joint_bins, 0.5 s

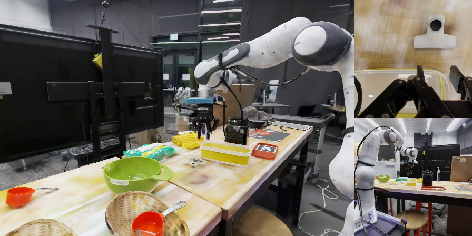R joints -23 15 19 -97 7 102 63, 585 -15 110, -17 23 -96, 93 36 -8, 42. Camera -24 605 361, 78 -59 -18, -60 -80 1

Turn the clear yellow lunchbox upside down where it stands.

120 167 126 182 135 90 119 106
